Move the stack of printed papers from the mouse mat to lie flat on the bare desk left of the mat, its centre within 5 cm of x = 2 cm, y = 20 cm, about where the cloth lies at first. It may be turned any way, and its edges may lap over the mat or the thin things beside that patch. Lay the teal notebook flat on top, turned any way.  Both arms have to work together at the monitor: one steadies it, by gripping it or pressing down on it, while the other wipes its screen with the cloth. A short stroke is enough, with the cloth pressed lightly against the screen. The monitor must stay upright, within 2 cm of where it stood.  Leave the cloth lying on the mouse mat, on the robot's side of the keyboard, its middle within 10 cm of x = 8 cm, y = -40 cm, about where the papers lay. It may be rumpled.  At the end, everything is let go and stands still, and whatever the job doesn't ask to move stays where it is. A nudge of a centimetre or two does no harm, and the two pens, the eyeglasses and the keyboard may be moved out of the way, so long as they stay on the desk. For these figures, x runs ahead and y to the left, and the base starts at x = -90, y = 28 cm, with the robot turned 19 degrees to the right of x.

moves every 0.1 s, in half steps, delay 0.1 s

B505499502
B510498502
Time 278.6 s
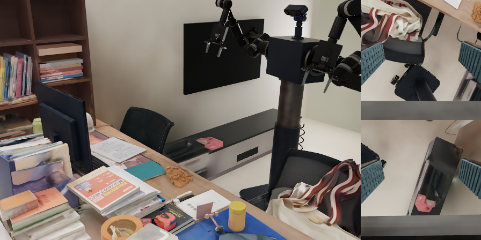C520 R552596836471595491416479550086 L642596604472595491415480549086 E500539

B514496502
B517495502
B518495502
B518495503
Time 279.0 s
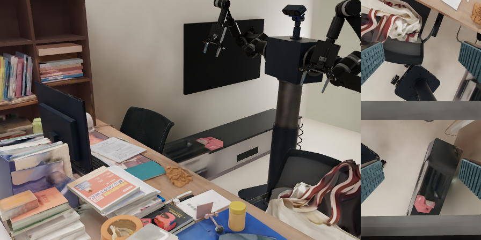C520 R548596835471595491416479550086 L639596604472595491415480548086 E500539

B519495503
B518495503
B518495502
B518495502
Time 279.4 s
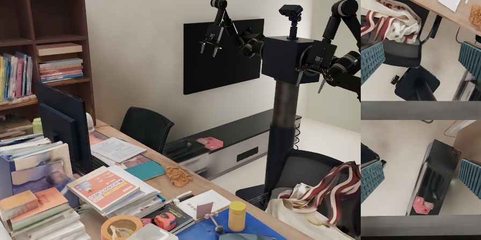C520 R543596833471595490415479549086 L635596603472595490415479548086 E500539

B518495502
B518495502
B518495503
B518495503
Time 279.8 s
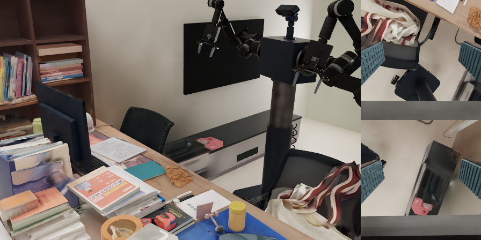C520 R538596832471595490415479549086 L630596602472595490414479547086 E500539

B518495502
B518495502
B518495502
B519495502
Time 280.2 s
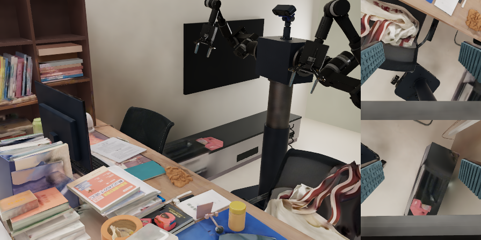C520 R532596831471595490415479549086 L626596601472595490414479547086 E500539

B519495503
B519495503
B518495502
B518495502
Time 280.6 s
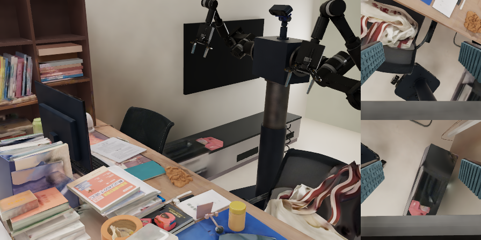C520 R527596830471595490415479548086 L622596600472595490414479547086 E500539

B518495502
B518495503
B518495503
B518495503
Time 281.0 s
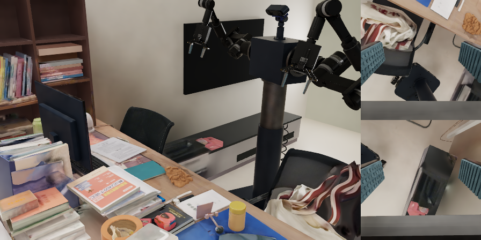C520 R522596828471595490415479548086 L618596599472595490414479546086 E500539

B518495502
B518495502
B518495502
B518495502
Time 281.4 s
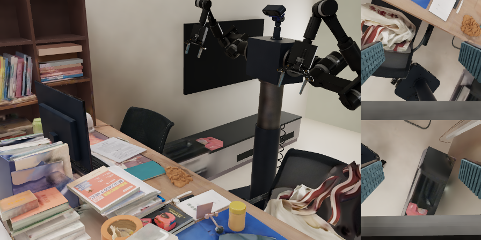C520 R517596827471595490414479547086 L613596598472595490414479546086 E500539

B518495503
B518495503
B518495502
B518495502
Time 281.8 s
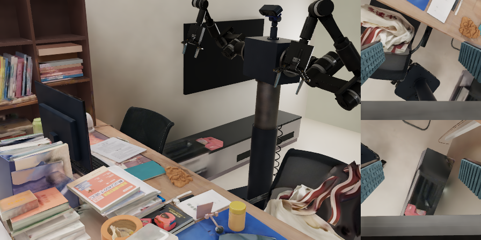C520 R511596826471595490414479547086 L609596597472595490413479545086 E500539

B518495502
B518495503
B518495503
B518495502
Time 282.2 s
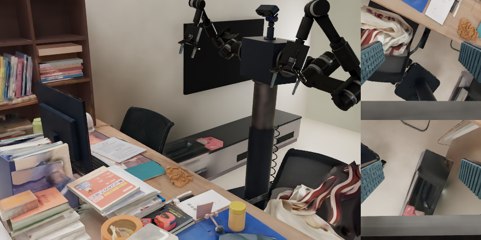C520 R506596824471595490414479547086 L605596596472595489413479545086 E500539

B518495502
B518495502
B518495503
B518495503
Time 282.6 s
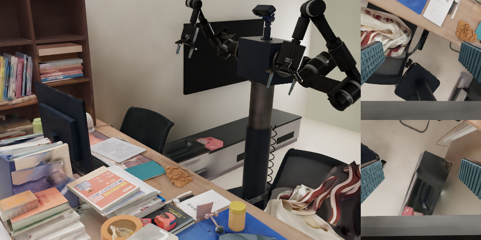C520 R501596823472595489414479546086 L601596596472595489413479545086 E500539

B518495502
B518495502
B518495502
B518495503
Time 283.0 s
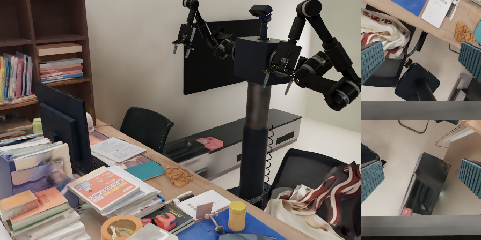C520 R496596821472595489414479546086 L597596595472595489413479544086 E500539

B518495503
B518495503
B519495502
B519495502
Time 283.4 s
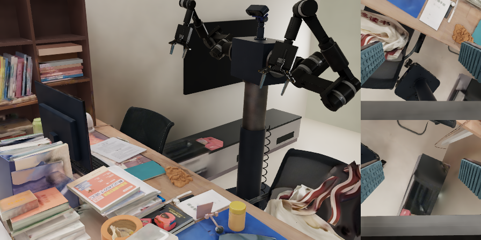C520 R491596820472595489413479545086 L593596593472595489413479544086 E500539

B518495502
B518495502
B518495503
B518495503
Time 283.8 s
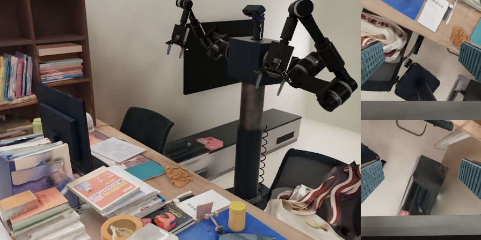C520 R486596818472595489413479545086 L588596592472595489412479544086 E500539

B518495503
B518495502
B518495502
B518495502
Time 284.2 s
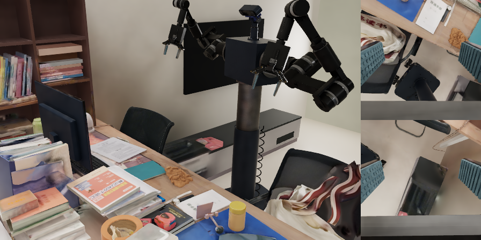C520 R480596817472595489413479545086 L584596591472595489412479543086 E500539

B518495502
B518495502
B518495503
B518495503
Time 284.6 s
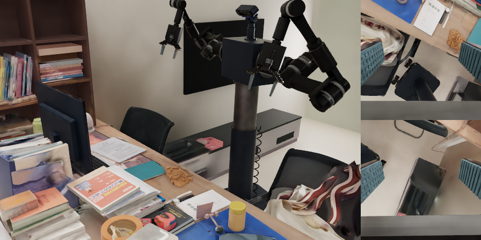C520 R475596815472595489413479544086 L580596590472595489412479543086 E500539

B518495502
B518495502
B518495502
B518495503
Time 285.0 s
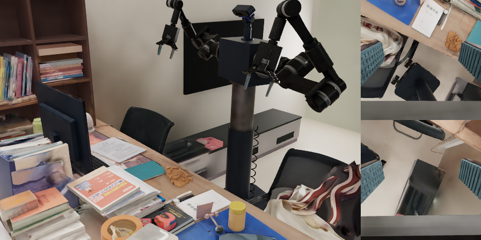C520 R470596814472595489413479544086 L576596589472595489412479542086 E500539

B518495503
B518495502
B518495502
B518495502
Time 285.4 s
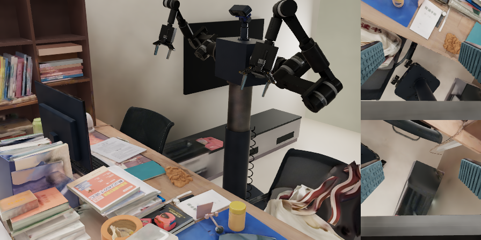C520 R465596812472595489412479544086 L572596588472595489412479542086 E500539

B518495503
B518495503
B518495502
B518495502
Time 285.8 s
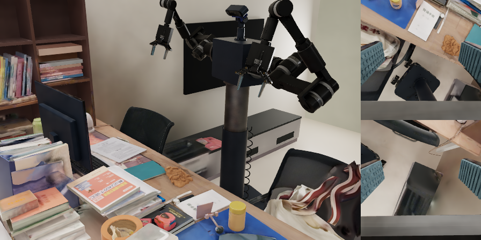C520 R460596811472595488412479543086 L568596587472595488411479542086 E500539

B518494502
B518494503
B518495503
B518495502
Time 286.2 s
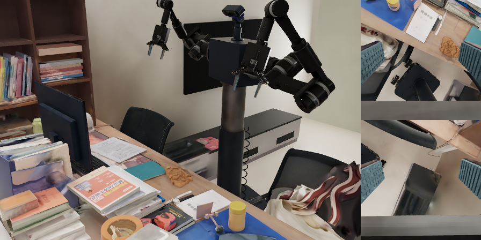C520 R455596809472595488412479543086 L564596586472595488411479541086 E500539

B518495503
B518495502
B518495502
B518495502
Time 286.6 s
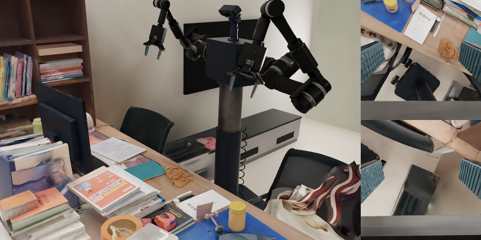C520 R450596807472595488412479542086 L559596585473595488411479541086 E500539

B518495503
B518495503
B518495503
B518495503
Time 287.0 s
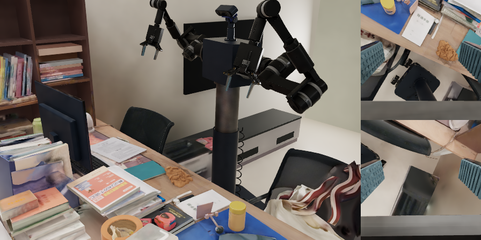C520 R444596806472595488412479542086 L555596583473595488411479540086 E500539

B518495502
B518495502
B518495502
B518495502
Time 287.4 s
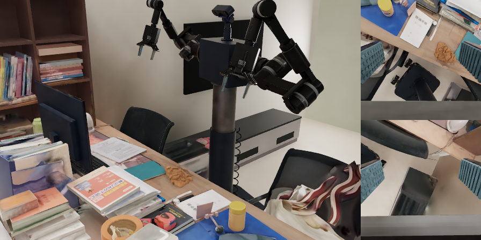C520 R439596804472595488411479542086 L551596582473595488411479540086 E500539

B518495502
B518495503
B519495503
B518495502
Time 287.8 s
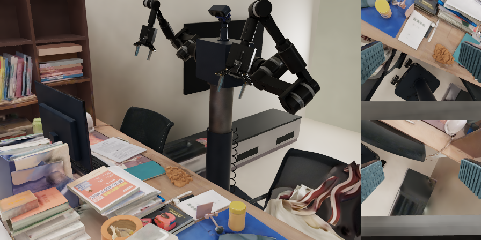C520 R434596802472595488411479541086 L547596581473595488411479540086 E500539

B518495502
B518495502
B518495503
B518495503
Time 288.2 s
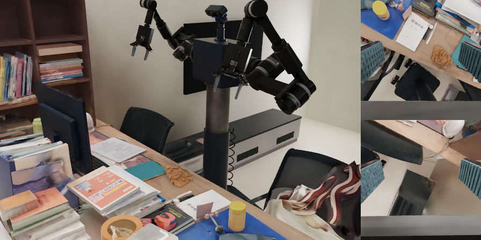C520 R429596800472595488411479541086 L543596580473595488410479539086 E500539

B518495502
B518495502
B518495502
B518495503
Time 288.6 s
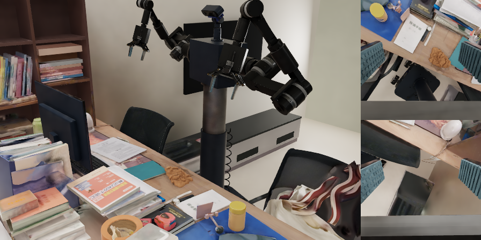C520 R424596799472595488411479540086 L539596578473595488410479539086 E500539

B518495503
B518494503
B518494503
B518495502
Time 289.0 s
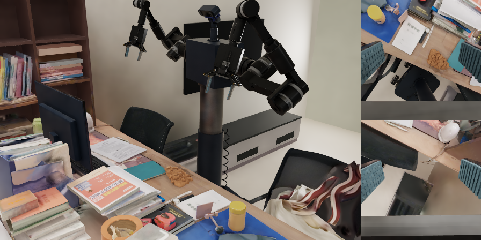C520 R419596797472595487411479540086 L535596577473595487410479538086 E500539

B518495502
B518495502
B518495502
B518495503
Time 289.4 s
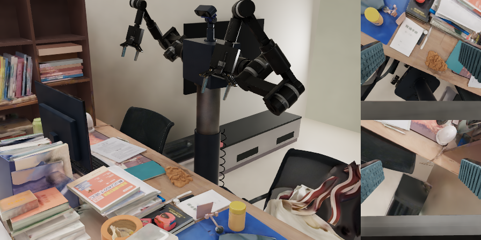C520 R414596795472595487411479540086 L531596576473595487410479538086 E500539

B518495502
B518495502
B518495502
B518495503
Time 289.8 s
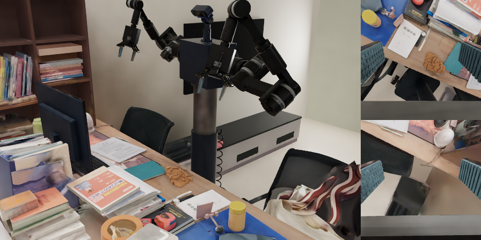C520 R409596793472595487410479539086 L527596575473595487410479538086 E500539

B518495503
B518495503
B518495503
B513496501
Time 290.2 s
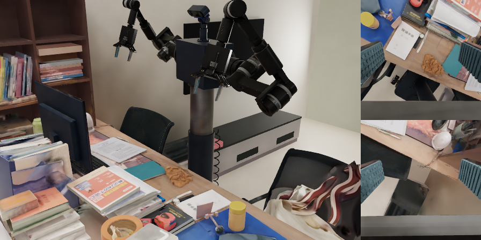C520 R404596791473595487410479539086 L523596573473595487409479537086 E500539

B509497501
hold
hold
hold
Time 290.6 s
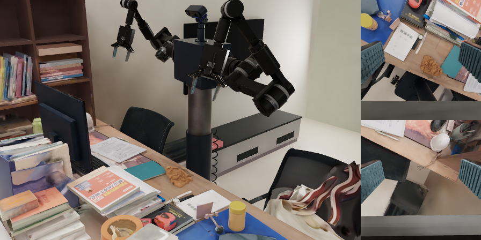C520 R402596790473595487410479539086 L521596573473595487409479537086 E500542

E500549
E500549
E500518
hold
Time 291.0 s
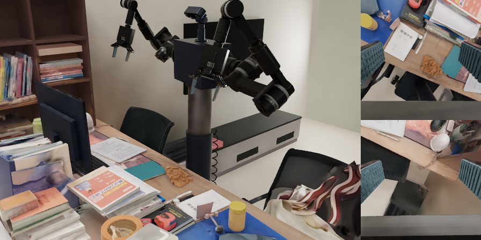C520 R402596790473595487410479539086 L521596573473595487409479537086 E500549

hold
R499510486 L486512504501496498500
R497518471498504499500 L473524508503492499500
R494532444497508496494 L449548518504486497500
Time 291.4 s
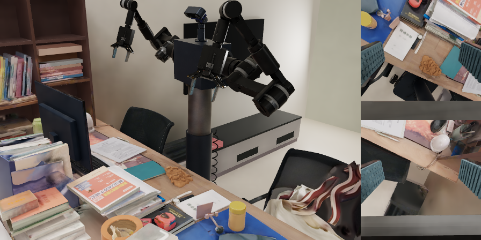C520 R401598788472595487411480540086 L518599573474596487408479533086 E500549

R492546423497508496494 L431568526505480496500
R496558407497508496490 L423582538506476494500
R499564397496510495495 L422590544508474493500
R501568394496510495493 L427596551509474491500
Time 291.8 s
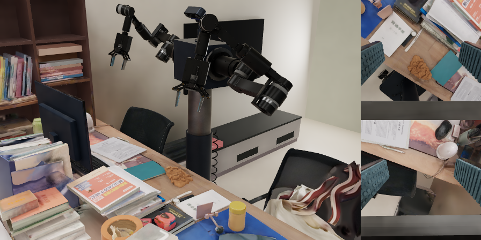C520 R400609768474595486414484549075 L502615581480597488403481513086 E500549

R503570394496510495495 L434600559508472493500
R507570395497510494491 L445602568507474492500
R511570397497510494495 L452600572509472491500
R513572396496510495492 L463602580509472491500
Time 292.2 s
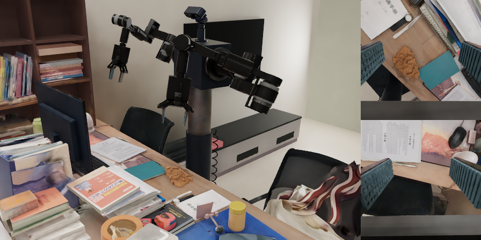C520 R401624745476596484419489557066 L489637595488599490402487489086 E500549

R518572396496510495495 L475602584508474493500
R521572398496510495492 L486598588508474493500
R526574398496510495495 L495598593508472493500
R528572402494512494492 L505594596508474493500
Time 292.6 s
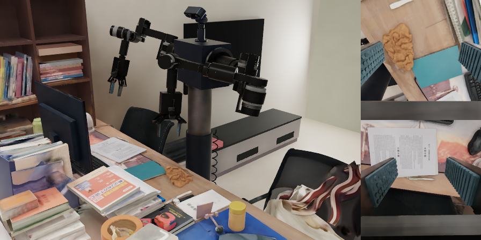C520 R404639723478596483424494565057 L485658613494600495407493465086 E500549

R532572404494512494495 L513590598508476493500
R537574402496510495492 L521582591506478494500
R541574404496510495495 L525574584506480494500
R547574405494510494491 L520552563505486496500
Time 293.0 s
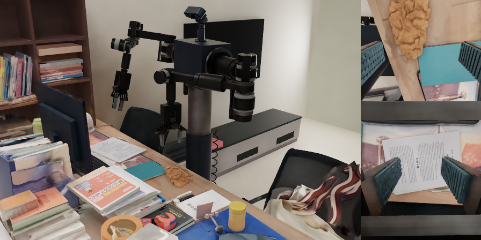C520 R411654702479596480432500573046 L489676632500600499415499447086 E500549

R548574408495512493495 L514532542504492497500
R553574411497512494492 L506514519
R557574412496512495495 L502504505
R556568421496510495493
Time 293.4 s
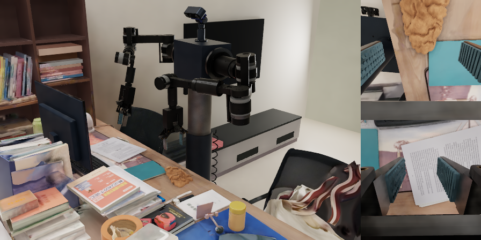C520 R421670683481596479440506580037 L491680638501600501417501444086 E500549

R552560430496508495500
R540542451496506498500
R531528469498504499500
R513514484
